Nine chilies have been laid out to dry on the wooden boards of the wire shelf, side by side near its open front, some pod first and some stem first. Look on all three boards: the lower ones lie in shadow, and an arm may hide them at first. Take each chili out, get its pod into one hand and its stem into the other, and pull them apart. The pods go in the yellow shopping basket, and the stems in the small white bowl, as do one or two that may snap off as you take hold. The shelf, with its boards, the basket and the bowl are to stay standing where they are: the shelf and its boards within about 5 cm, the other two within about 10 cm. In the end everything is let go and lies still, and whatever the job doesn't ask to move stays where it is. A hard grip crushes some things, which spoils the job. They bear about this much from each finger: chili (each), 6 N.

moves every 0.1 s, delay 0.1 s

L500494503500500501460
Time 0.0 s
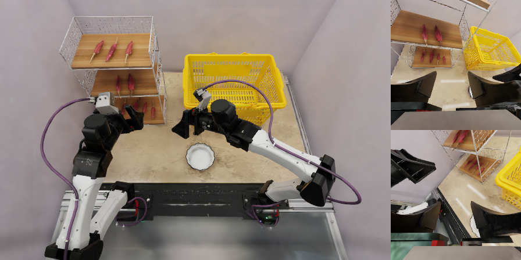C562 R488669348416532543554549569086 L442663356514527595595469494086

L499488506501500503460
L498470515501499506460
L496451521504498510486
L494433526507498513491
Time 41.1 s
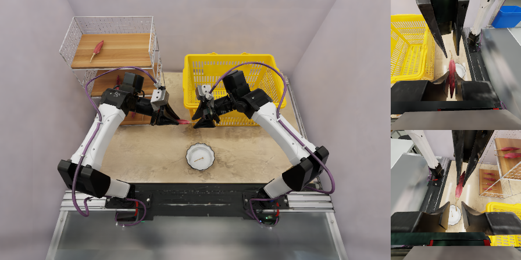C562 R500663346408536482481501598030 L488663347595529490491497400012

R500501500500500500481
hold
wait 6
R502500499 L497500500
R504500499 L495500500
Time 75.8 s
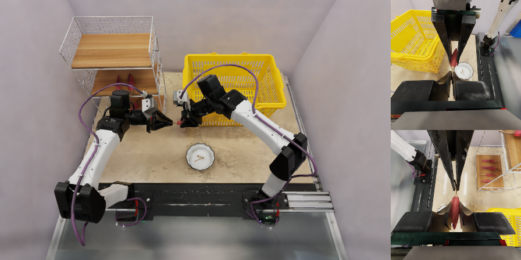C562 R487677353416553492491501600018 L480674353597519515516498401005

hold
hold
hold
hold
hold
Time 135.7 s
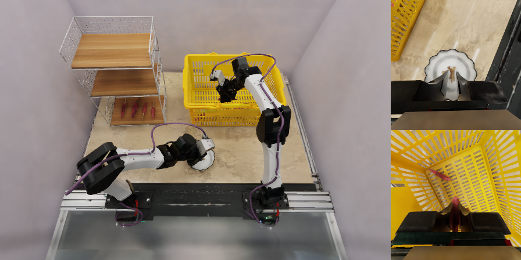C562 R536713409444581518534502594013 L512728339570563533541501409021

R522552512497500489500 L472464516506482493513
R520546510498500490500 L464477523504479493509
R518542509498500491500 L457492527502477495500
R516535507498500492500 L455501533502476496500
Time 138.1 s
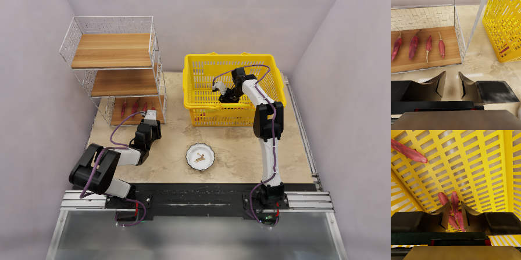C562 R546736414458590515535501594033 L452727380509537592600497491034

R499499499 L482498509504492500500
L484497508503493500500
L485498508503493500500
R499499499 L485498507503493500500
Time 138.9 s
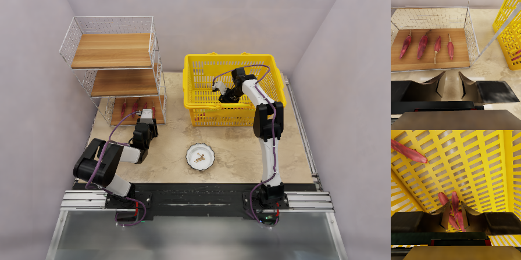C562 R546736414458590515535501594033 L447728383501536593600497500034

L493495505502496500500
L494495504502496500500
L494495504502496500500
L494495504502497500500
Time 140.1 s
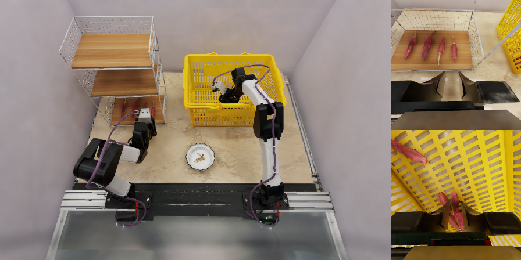C562 R546736414458590515535501594033 L445728384497534594600497504034

hold
hold
L501501511501499500500
L502503523502499500500
L502504533504498500500
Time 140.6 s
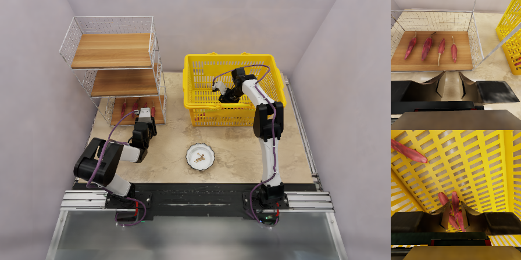C562 R546736414458590515535501594033 L445727386497534594600497504034

L500504536504497501500
L500502536505497501500
L500499536506497501500
L499498526505497501500
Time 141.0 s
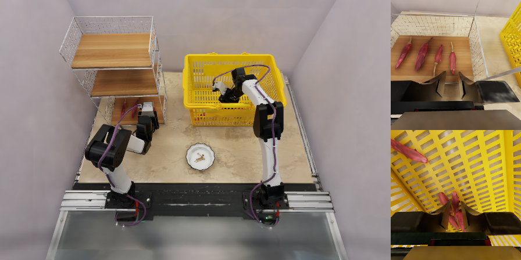C562 R546736414458590515535501594033 L446730397495531595600496506034

L498500520504497502500
L498501517503498502500
L498501518502498502500
L498503516502498502500
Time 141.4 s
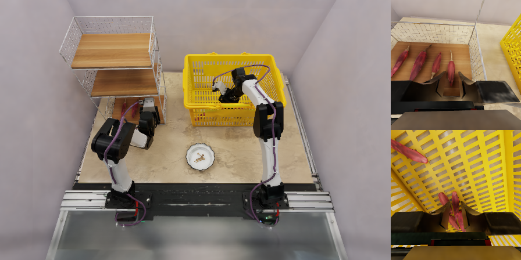C562 R546736414458589515535501594033 L446730404493527596600496508034

L497505512
L497507509
L496509507
L496507505
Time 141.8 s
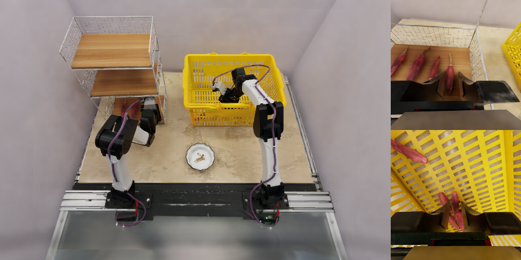C562 R546736414458589515535501594033 L446731409492526596599495509034

L497507504
L498508502
L499507501
L499505500
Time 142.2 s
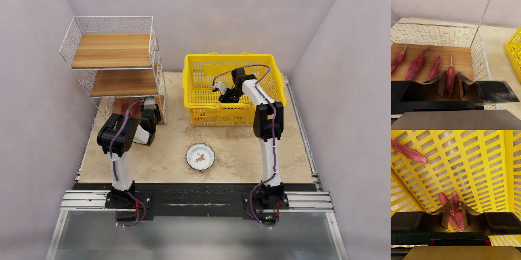C562 R546736414458589515535501594033 L446733410492526596599495510034

L499502500
L499502500
L499502499
L499502499
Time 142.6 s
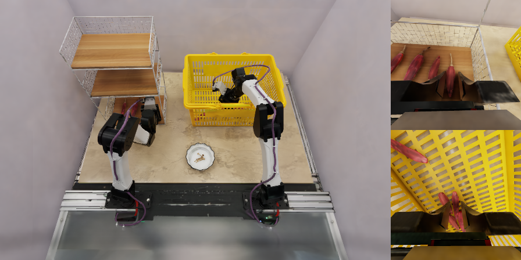C562 R546736414458589515535501594033 L446733410492525596599495510034

L499502499
L499502499
L499502499
hold
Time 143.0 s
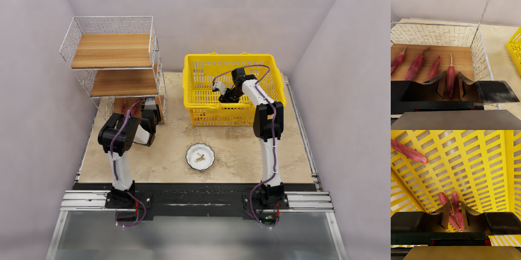C562 R546736414458589515535501594033 L446733410492525596600497509034

hold
hold
L499501500499500500483
L499501500499500500483
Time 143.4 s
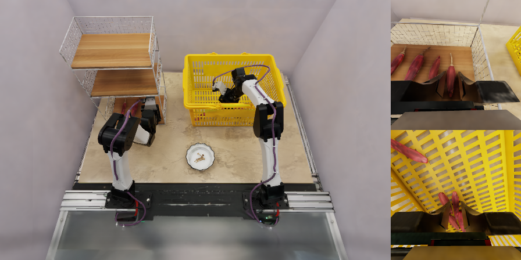C562 R546736414458589515535501594033 L446733410492526596600497509031

L500501499499500500488
hold
hold
hold
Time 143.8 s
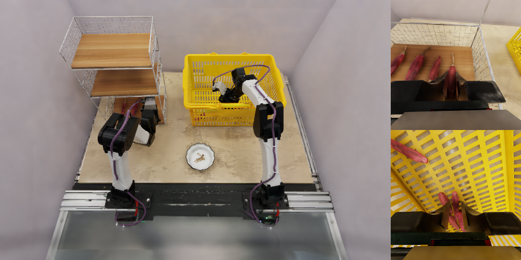C562 R546736414458589515535501594033 L445733410491526596599497510018

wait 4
R498494499500499502500 L501499499
R497488498501499503500 L501498499
R494474495502498506500 L501494497
R491462493503498508500 L501490495
R492465494502498508500 L501490495
R491463493502498509500 L501485493502500500500
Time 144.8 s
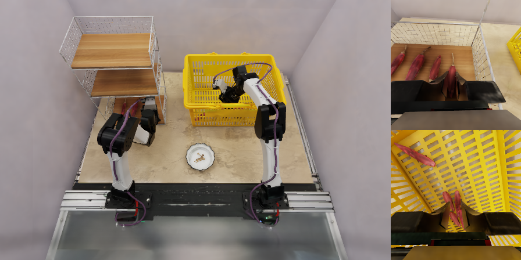C562 R544728413453587516534501594033 L445733409491527596600498510018

R491465491501498510500 L502483491503501499500
R493470492501499509500 L502484490503501499500
R493463492502499510500 L502485487509502497500
R493459492503499511500 L503487485514504495500
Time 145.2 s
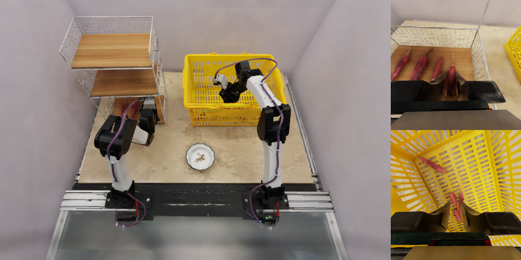C562 R541719410447583517532502595033 L445730408491526596599498510018

R494466492501499510500 L504489486515505494500
R494465491501499510500 L506482483515509493500
R493463490500499511500 L507477479513512493500
R494466492500499510500 L506476479511512493500
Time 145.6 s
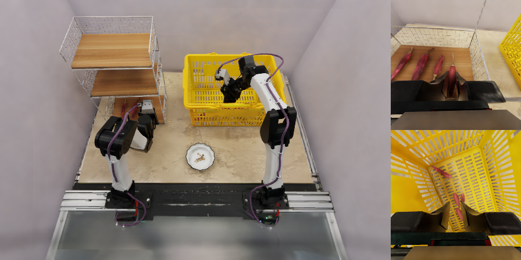C562 R539707407439577518529501596033 L445729403495518598600494506018

R493459492502499511500 L506470476508513494500
R492454491503499512500 L508462475506514494500
R493459492503499511500 L508466475504514495500
R492456490503499512500 L507474471500515497500
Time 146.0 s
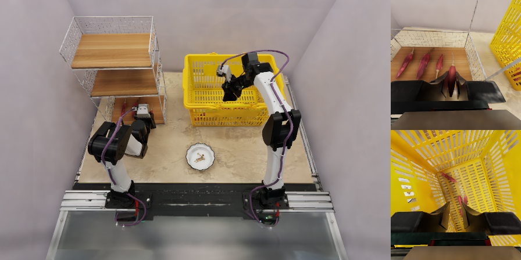C562 R536697403432571517527503596033 L444722396504513599600491497018

R492456489503499513500 L507488467495516499500
R494463490502499511500 L507501467491515500500
R493462488502498512500 L507499463492517501500
R493463485502498512500 L506500459492519502500
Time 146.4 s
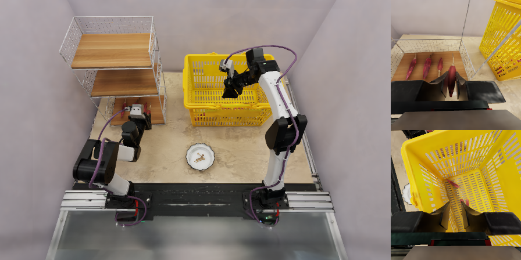C562 R534685399425563518525502597033 L444713390515512598598489487018

R493465483502497512500 L506501452493522503500
R493468480502497511500 L509499449494525503500
R493474477501496510500 L518499451494529503500
R493481477500495509500 L526501452493532504500
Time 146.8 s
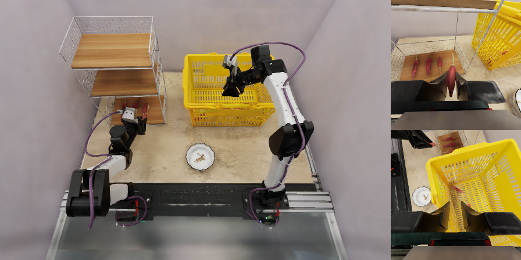C562 R532673392419555518522501598033 L442706379528512595596491473018

R492487477500494509500 L535502457491535504500
R491491475500493508500 L541499462491536504500
R490494473500492508500 L544490470492535504500
R489494474502491508500 L545483475495534504500
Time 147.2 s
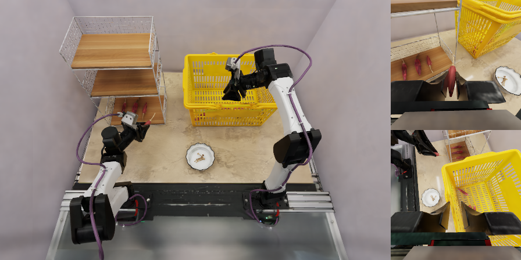C562 R531669383414550514518503598033 L449703369552517584585492449018

R488497474503491507500 L547480478496534504500
R487500473504490507500 L549481478497534504500
R486504473504489507500 L548482480497534504500
R486506475504489507500 L547483481497533503500
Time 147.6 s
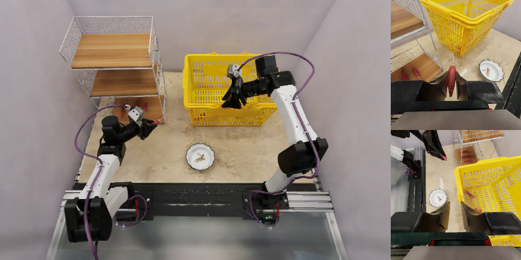C562 R529668372411545508511504599033 L460695365572521566568495427018

R485509478503490507500 L546482482498532502500
R484513479503490507500 L545480483498532502500
R482516481502490506500 L544479482499531501500
R481517483502491506500 L544478483500531501500
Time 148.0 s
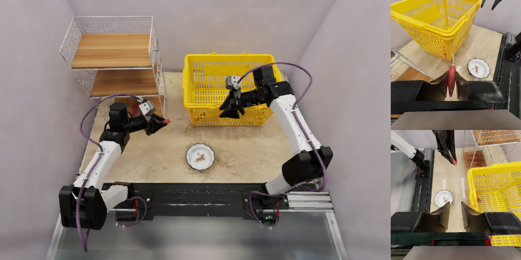C562 R526671362409541501502504600033 L473688363587525544546496411018

R477514490502492506500 L542479482500529500500
R476511495502494505500 L538482482499527499500
R477506502502496504500 L530486483498522499500
R482503505502498503500 L525489484498519498500
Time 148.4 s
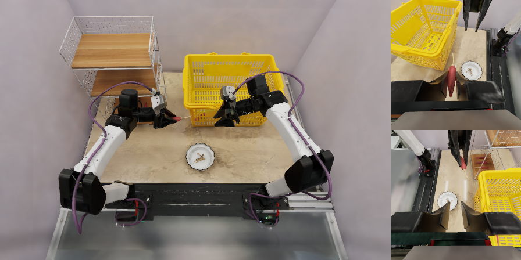C562 R520675355408538494494503600033 L484681362594526523524499403018

R487502507 L522490485498517498500
R490502508 L520491486498516498500
R492503508 L518491487498515498500
R493504508 L515492487498513498500
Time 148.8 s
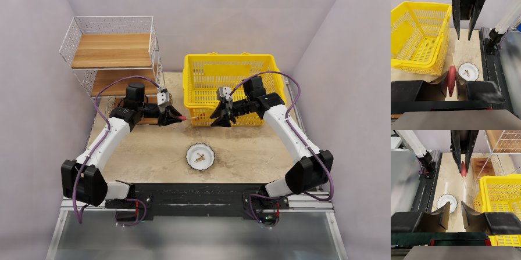C562 R517674355407536493493500600033 L490678361596527512512499401018

R494505507 L513494487498512497500
R495506507 L513494487498511497500
R495506507 L513494488498511497500
R496506507 L514493489498511497500
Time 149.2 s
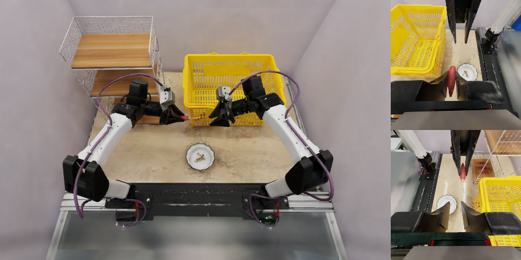C562 R516674355407535493493500600033 L492676360596527506507499400018

R496506507 L512494489498510497500
R497507507 L509496489498508497500
R498507506 L507497489498507497500
R499507505 L506497490498507497500
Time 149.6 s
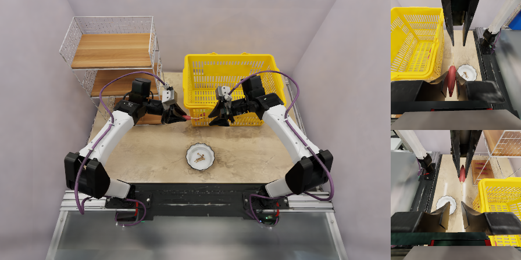C562 R516674356406535493493499600033 L494675360596527503503499400018

R499506504 L506497490498507497500
R500504502 L506497490498507497500
L505497492498506497500
L504498494499504498500
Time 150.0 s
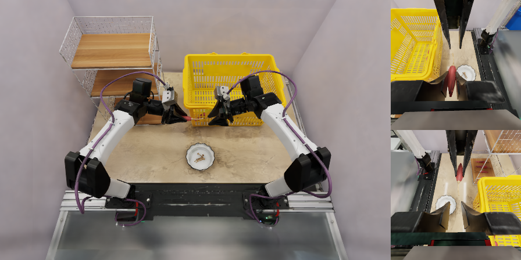C562 R515676357407535493493501600033 L495675358597526499500498400018

L502498497
hold
hold
hold
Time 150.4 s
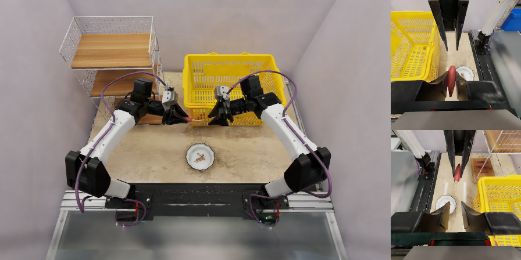C562 R515676357407536493493501600033 L495674357597524496497498400018

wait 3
R496498497500502500500
R492497495500504500500
R484497495500504500500
R481492498502503501500
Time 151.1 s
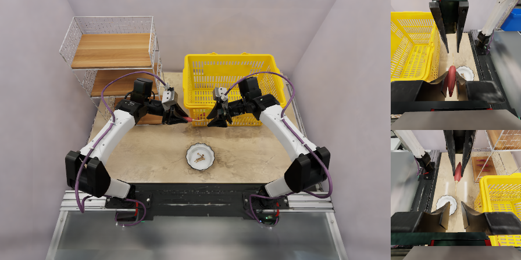C562 R514678356407537493494504600033 L495674357597524496497498400018

R481489502503503502500
R488491504503503501500
R491494505502503501500
R492495504
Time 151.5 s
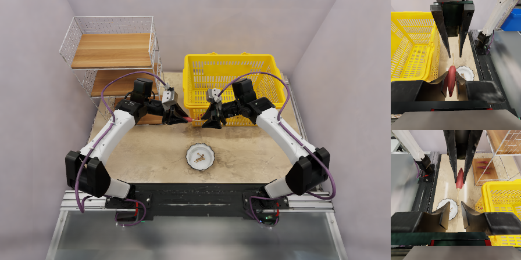C562 R509677355407536494495503600033 L495674357597524496497498400018

R490495504
R489497503
R490498504
R490499505
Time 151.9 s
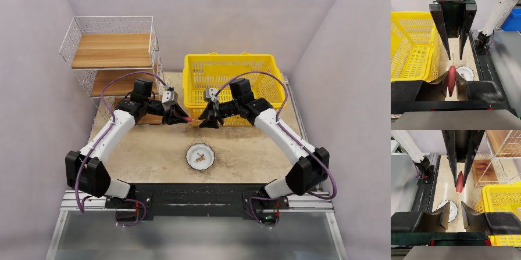C562 R506676355407536495496502600033 L495674357597524496497498400018

R492500505
R494500505
R497499505
R498498505
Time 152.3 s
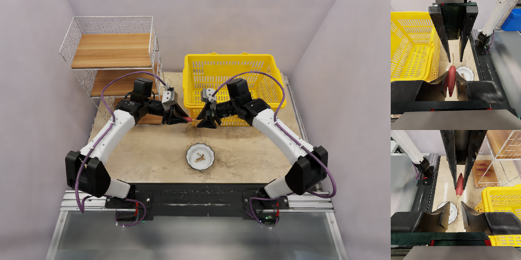C562 R504676355407536496496502600033 L495674357597524496497498400018

R498499504
R499499504
R499499503
R499498502
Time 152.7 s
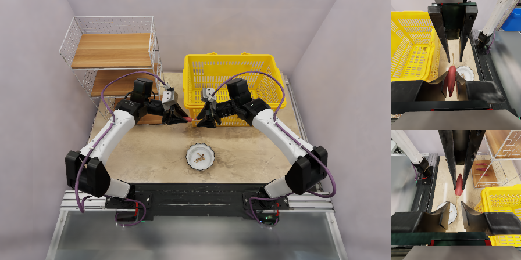C562 R504676355407536496497502600033 L495674357597524497497498400018

R499498502
R500498501
hold
R500498500
R500497500
R500498500
R500498500
R500497500
R500498500
R500498501
R500498502
R500498502500500500473
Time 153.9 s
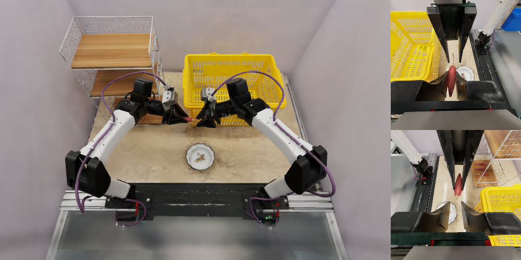C562 R503676356407536497497502600033 L495674357597524497497498400018

R500498502500500500473
R500500501500500500482
hold
hold
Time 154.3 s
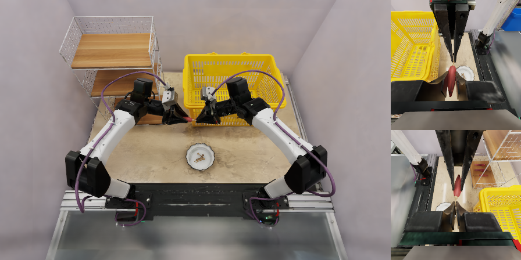C562 R503675356407536497497501600005 L495674357597524497497498400018

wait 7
R502501499 L498500500
R504501499 L496500500
R507501498 L493501500
R509500498 L491501500
R512500497 L489500500
R511500498 L490499501
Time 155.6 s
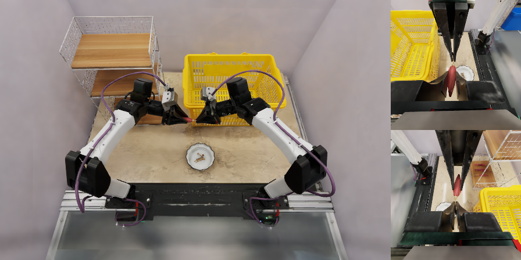C562 R504676356407536497497501600005 L495675357597525497497498400018

R509499497 L493498500
R505498495 L497497498
R504498495 L498497497
R504497496 L498496498
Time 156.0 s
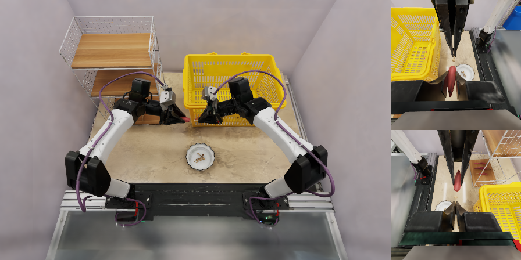C562 R505676357407537497498502600005 L493676358597526498498497400018

R504497496 L498496498
R504497496 L499496498
R503497496 L500497498
R502498497 L500498498
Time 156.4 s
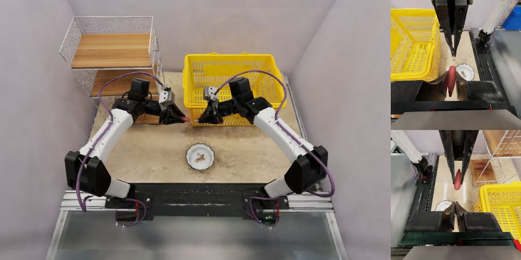C562 R506676356407536497497502600005 L492675358597525497497498400018

R501500498
R501502499
R500503500
R500502501
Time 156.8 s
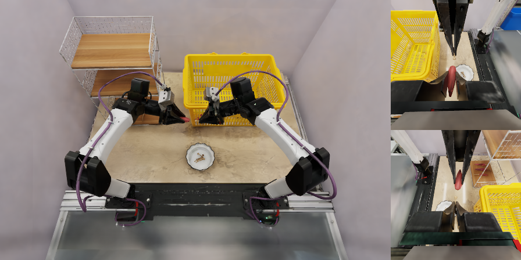C562 R506675356407536496496501600005 L492675357597524496496498400018

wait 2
R500504500 L502498505500497502500
R500507499499501498500 L503496509500495504500
R500515497499503496500 L508491520500489508500
R499519496500504495500 L513490530499483512500
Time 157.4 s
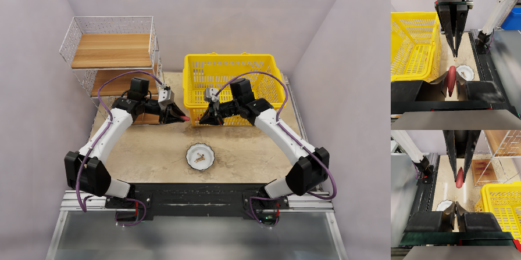C562 R506677355407536496497503600005 L493673358597524498498499400018

R499524495501506493500 L518491537497478515500
R497523496502507493500 L521493541496474517500
R496522497503508493500 L520499545494472516500
R497522498503509493500 L519504547493471516500
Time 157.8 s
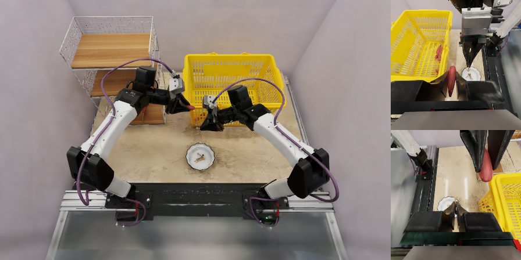C562 R507685352410543497500506600005 L499666368593534512512502401018

R498523499503510493500 L518512548493472514500
R497522500503510493500 L518516548493473513500
R497522501503510494500 L518519545493475511500
R497521502503510494500 L518520544494476510500
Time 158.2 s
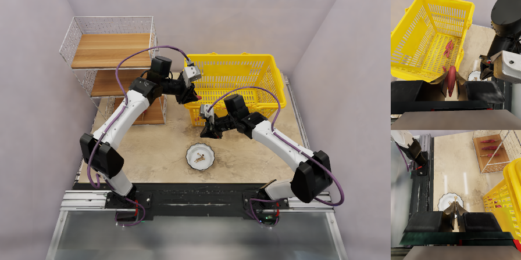C562 R508694348413550502506506600005 L506668381584546528531500405018

R497522502503510494500 L519521542495478509500
R497521502503510494500 L519522540496480508500
R496520501503510495500 L520524538496481507500
R497520501503510495500 L520526536496482507500
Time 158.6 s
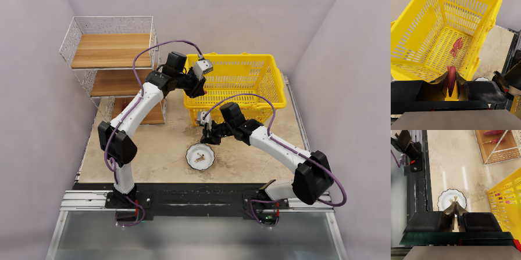C562 R508703346418556506512507599005 L512674393575555537545499411018

R497520501504510495500 L520528534496483506500
R497519502504511495500 L520529531496484506500
R497519502504511495500 L519532528497484505500
R497519502503511496500 L519534526497485505500
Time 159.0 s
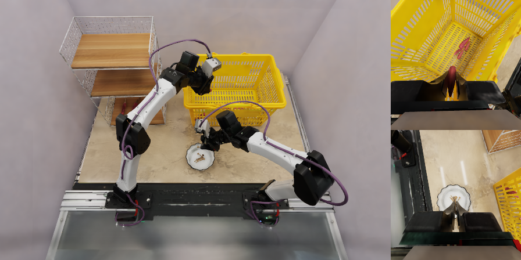C562 R509712342423562510518507598005 L519684403567561542555497417018

R496519503503511496500 L517537522497485505500
R496520503503511496500 L517537521498486505500
R494520505504511497500 L513540517497487505500
R493521507504511497500 L511540514497487506500
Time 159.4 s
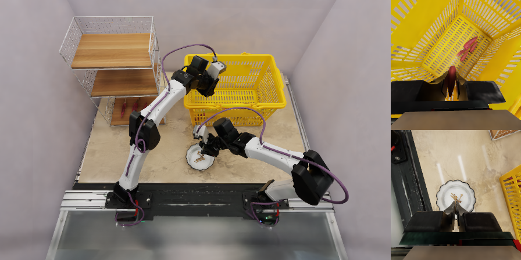C562 R509719340427567514524506597005 L524696409560567545563497422018

R492521509503510498500 L507541510497488506500
R491520511504510499500 L504542508496489507500
R491517512504509501500 L500543503495490509500
R491515511505508502500 L497545501494490510500
